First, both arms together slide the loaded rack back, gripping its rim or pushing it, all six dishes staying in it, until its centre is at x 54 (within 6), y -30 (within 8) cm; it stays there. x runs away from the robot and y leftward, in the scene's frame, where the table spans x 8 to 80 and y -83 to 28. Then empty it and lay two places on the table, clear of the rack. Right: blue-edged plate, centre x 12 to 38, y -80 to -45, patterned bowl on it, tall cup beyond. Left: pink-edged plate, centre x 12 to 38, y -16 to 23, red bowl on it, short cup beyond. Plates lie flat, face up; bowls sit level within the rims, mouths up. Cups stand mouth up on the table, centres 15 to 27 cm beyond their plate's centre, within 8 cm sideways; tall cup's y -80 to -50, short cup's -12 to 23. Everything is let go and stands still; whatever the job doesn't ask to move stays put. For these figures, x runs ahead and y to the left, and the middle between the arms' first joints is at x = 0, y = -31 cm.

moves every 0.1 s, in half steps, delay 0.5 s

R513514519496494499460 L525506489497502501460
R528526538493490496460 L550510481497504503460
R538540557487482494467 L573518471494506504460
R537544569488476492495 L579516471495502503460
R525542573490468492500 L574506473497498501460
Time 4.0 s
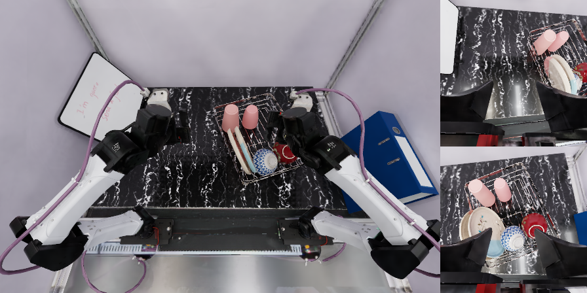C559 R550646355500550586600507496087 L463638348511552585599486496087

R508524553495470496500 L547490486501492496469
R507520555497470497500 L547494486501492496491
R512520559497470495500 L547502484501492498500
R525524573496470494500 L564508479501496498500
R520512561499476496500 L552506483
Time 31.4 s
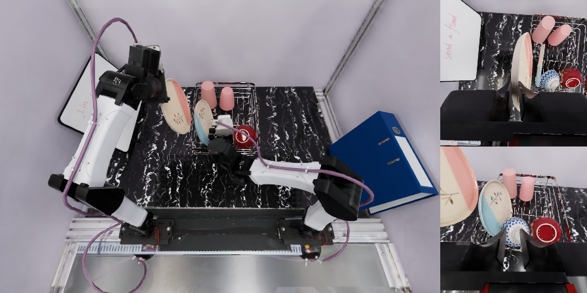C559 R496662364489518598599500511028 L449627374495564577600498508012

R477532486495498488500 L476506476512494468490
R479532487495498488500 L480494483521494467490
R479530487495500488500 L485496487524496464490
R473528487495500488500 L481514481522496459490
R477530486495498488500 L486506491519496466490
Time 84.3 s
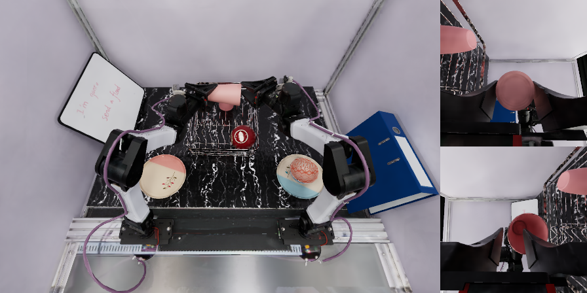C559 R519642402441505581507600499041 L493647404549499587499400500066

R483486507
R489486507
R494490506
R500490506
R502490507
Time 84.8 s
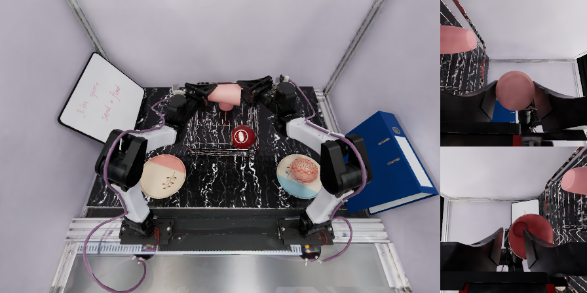C559 R515642403442505581508600500041 L493647404549499587499400500066

R502490507
R502490507
R501490504
R501494503
hold
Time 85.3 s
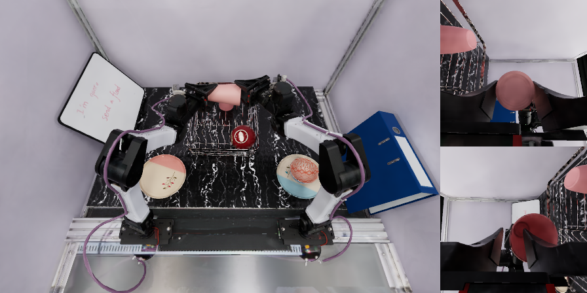C559 R513641403442504581508600500041 L493647404549499587499400500066

hold
hold
R498498499500498500460
R498498499500498500460
R498498499500498500471
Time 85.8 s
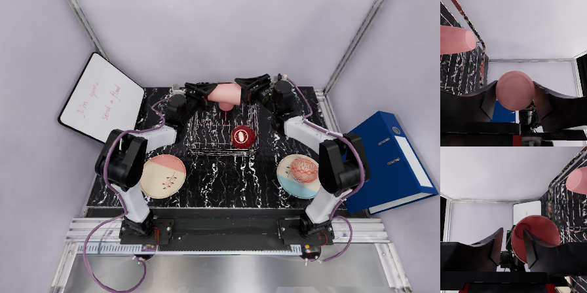C559 R513640404443504582506600500041 L493647404549499587499400500066

R498496499502500501494
R500496500502500501494
R500496500502500501494
R498496499
hold
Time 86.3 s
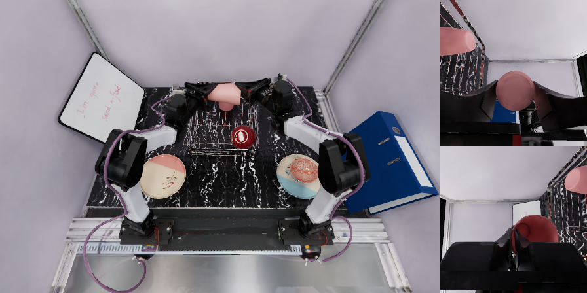C559 R513640404443505582506600499006 L493647405549499587499400499066

R500496500
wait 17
L501502498500500500521
L501502498500500500521
L501502498500500500520
hold
R500506500
R500508500
R500508500
R500508500 L484504491
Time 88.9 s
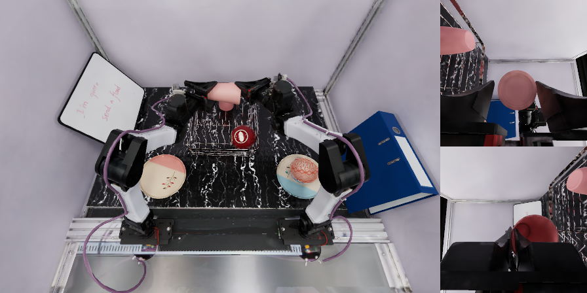C559 R513639404443503582505600500006 L493647405549499587499400499084

R500508500 L470504482
R518508497 L448502466499502502500
R535506497 L431494454501506503500
R563498493498500487494 L417480452504518508500
R587492486495500475495 L419474453505530510500
R581490484498500474494 L449484462503530511500
R571470477501500465495 L465498459497538516500
R555458472502496456495 L472510457493546521500
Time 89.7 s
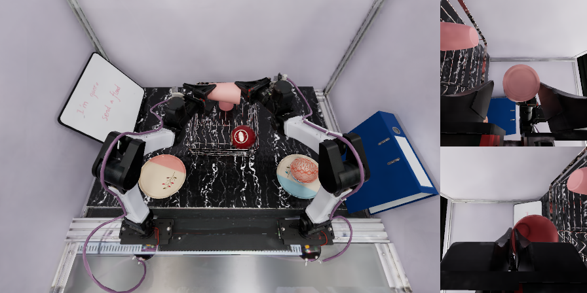C559 R513640404443503582505600500006 L489648400550500586499400501086

R555464472501494446495 L464502455493554523500
R565470468498496441495 L451482457497554522500
R577492470497498438495 L453470451500558521500
R578512468492498434495 L460472443498560520500
R577528470490498434495 L458480440496562520500
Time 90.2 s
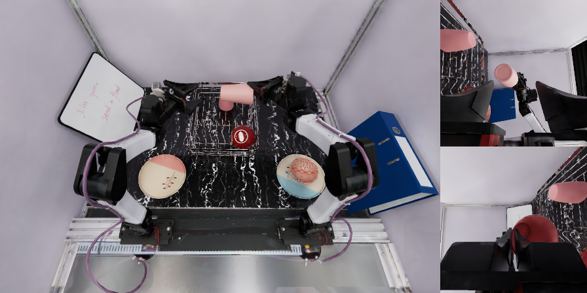C559 R526641405447513583517598495006 L476641394560498580502400497086

R579532469490500434495 L457486440493560521500
R581534472492500434495 L469504454491546514500
R585536473492502434495 L483528467485532508500
R585538473492502434495 L495546477480518502500
R586538475494502433495 L495544490481510500500
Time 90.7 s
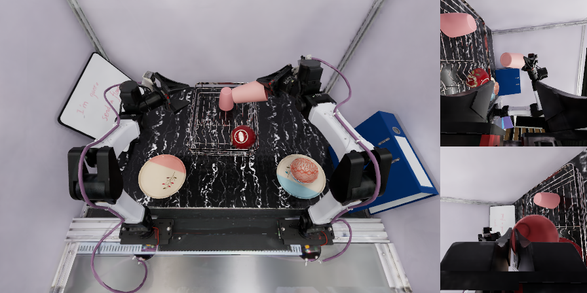C559 R537636403452532582550587495006 L466634388582507557514401493086

R588542476493502432495 L494532498485506499500
R589544478493502432495 L494526500490504499500
R591546479494502433495 L492520504490502499500
R592548482494502433495 L492510504
R594560482494502435495 L495500503
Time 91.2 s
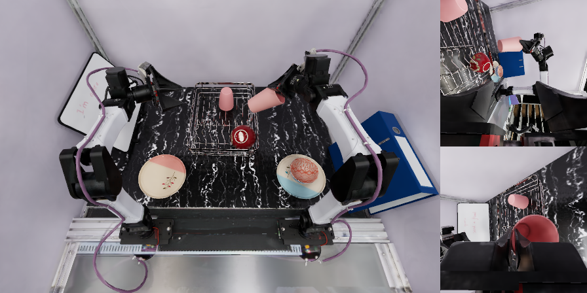C559 R547641400465548580574567492006 L463631382590513542519402489086

R595574478492504434495 L499494502
R592590477489504437495 L500492500
R586586480494504441495 L502494501
R573560488501502450495
R563558493505502459495
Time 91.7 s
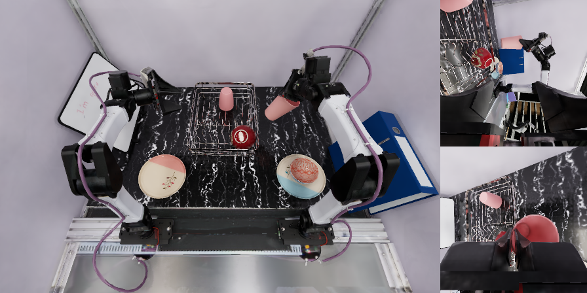C559 R559647398484559579593537491006 L462636382591515539518402495086

R553554498509502467495
R542542501510502476495
R534540500510502482495
R526534504511502487495
R522534503509502490495
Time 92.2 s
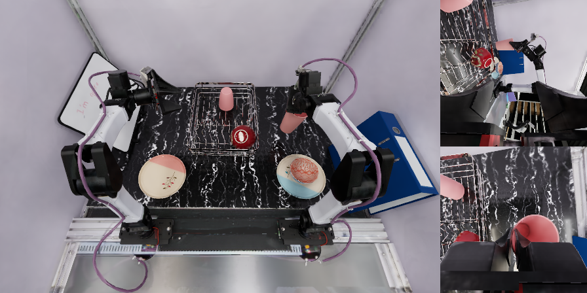C559 R570666395504568573599506490006 L462635382591515539518402495086

R521536500507502492495
R519534500504502493495
R517532499502502494495
R517532499500502494495
R518534497498502493495
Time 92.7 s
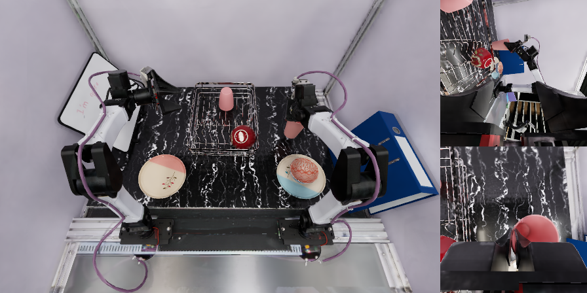C559 R574677394510566575599496490006 L462635382591515539518402494086

R519538494498502493495
R518540491496502492495
R518540491496502494495
R517534493496502494495
R520528492497502495495
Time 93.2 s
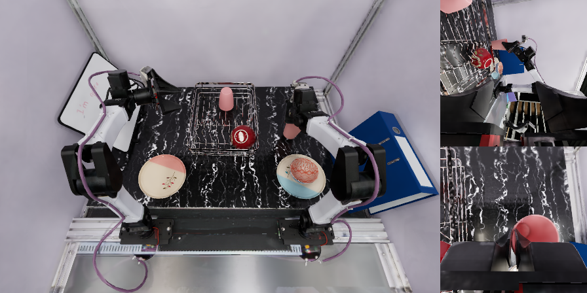C559 R574680395510563577599496490006 L462635382591514539518402494086

R518522491497502495495
R516520488496502494495
R516518488496502494495
R516518488496502494495
R516518490496502494495
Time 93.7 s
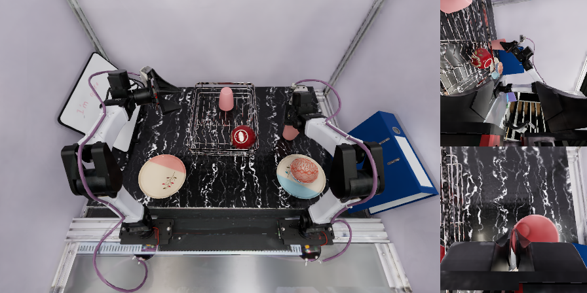C559 R574683396511563577599496490006 L462635382591514539518402494086

R515512492
R511504497
R506502500
hold
hold
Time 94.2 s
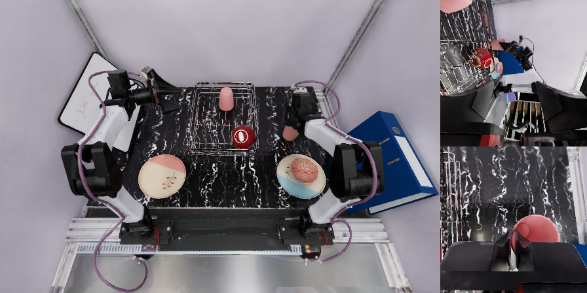C559 R575685395511564576599495490006 L462635382591514539518402494086

hold
R498502499500500500522
R498502499500500500522
R498502499500500500520
R499502497
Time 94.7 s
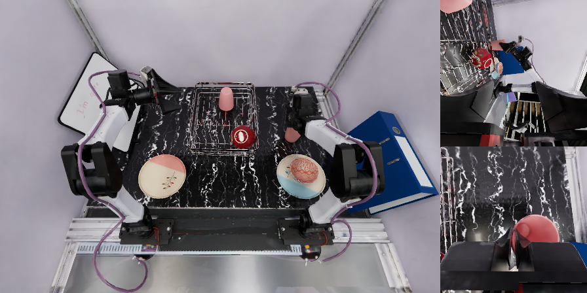C559 R576686394513564576599493489006 L462635382591515539518402494086

R497504497
R497504497
R497504497
R498488493
R497470489
R495440484
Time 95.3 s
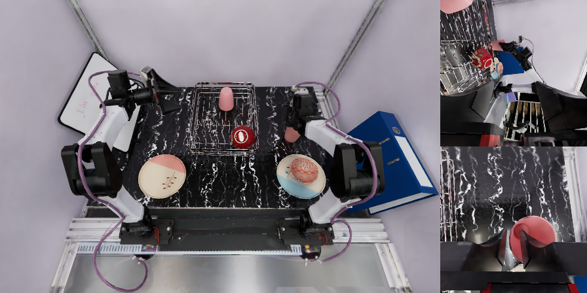C559 R577685395513563576599493489027 L462635382591515539518402494086

R490406480
R462370473502502501500
R436352464501504503500
R414374453497504503500
R414410443491508503500
R426442436485512501500
R457462446487514502500
R455466452489514501500
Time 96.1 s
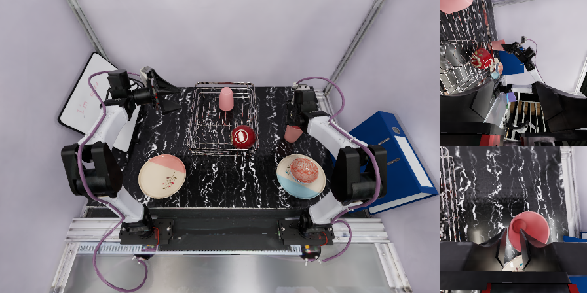C559 R575678392514566574599491489027 L462635382591515539518402494086

R450472452489516501500
R431472448489514501500
R441476460491512501500
R447486457489514501500
R452490455487516500500
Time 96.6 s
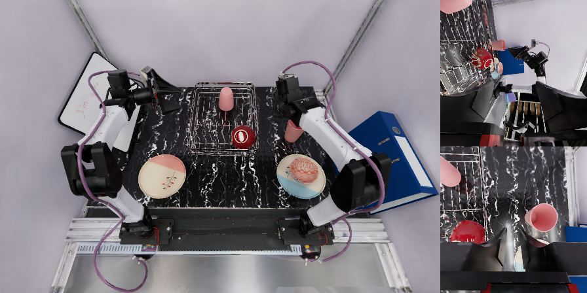C559 R558663385514569571599490490027 L462635382591515539518402494086

R434490449488516498500
R445488457492512499500
R447496456492512499500
R452500455490516499500
R438502452490516499500
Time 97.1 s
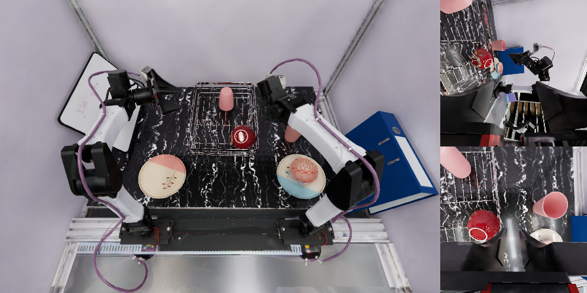C559 R547660379516572567599489488027 L462635382591515539518402494086

R448500460492512498500
R453512457492512498500
R465518459492514498500
R457520463494514498500
R457518465494512498500
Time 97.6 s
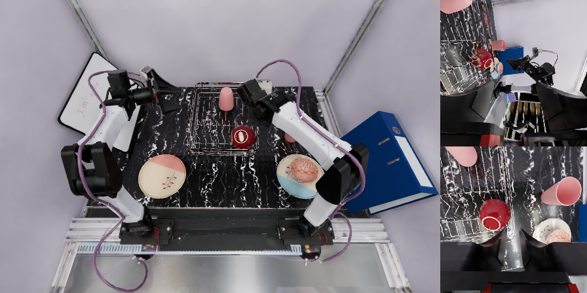C559 R534661372518576562598488486027 L462635382591515539518402494086

R469520477497512497500
R487516489499512497500
R497514497501510498500
R499510497501508498500
R498510499503506499500
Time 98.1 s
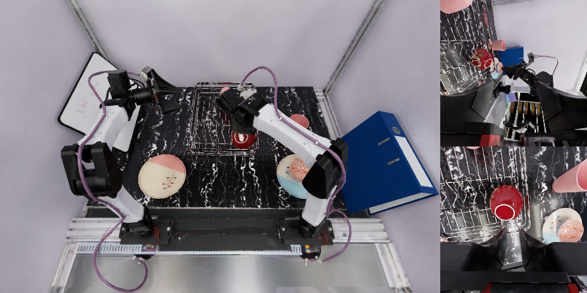C559 R522666366520580557598487484027 L462635382591515539518402494086

R498514499501506496500
R496518499501506496500
R497520497499506496500
R497518497499504496500
R500512494
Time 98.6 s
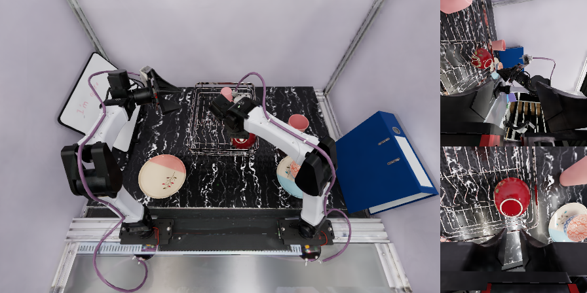C559 R518671365522581555597486482027 L462635382591515539518402494086

R502506494
R502504492
R502502492
R502502492
R503502490
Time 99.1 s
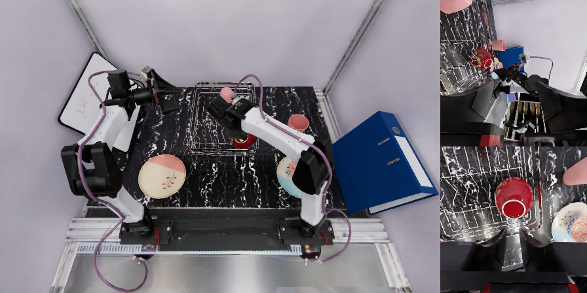C559 R517674366522581554597487481027 L462635382591515539518402494086

R504502493
R506502494
R508502494
R508502496
R505500497
hold
